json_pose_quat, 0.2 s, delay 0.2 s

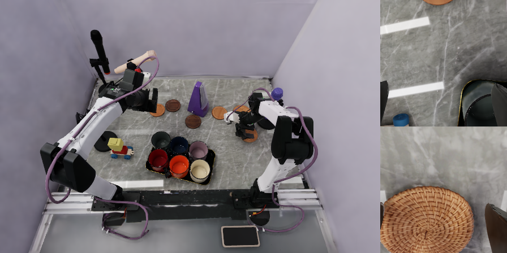R 344 -293 39, 7 34 -94, 100 1 8, 88. L 367 185 212, 61 -11 -79, -17 -98 0, 88. Camera -124 7 858, 51 -3 -86, -2 -100 2
{"right": {"position": [0.344, -0.293, 0.039], "rotation": [0.095, -0.688, -0.703, -0.150], "gripper": 0.088}, "left": {"position": [0.367, 0.185, 0.212], "rotation": [0.030, 0.942, -0.083, 0.325], "gripper": 0.088}}

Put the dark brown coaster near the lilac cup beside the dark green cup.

{"right": {"position": [0.340, -0.290, 0.047], "rotation": [0.096, -0.690, -0.702, -0.150], "gripper": 0.089}, "left": {"position": [0.378, 0.132, 0.167], "rotation": [0.034, 0.941, -0.102, 0.322], "gripper": 0.089}}
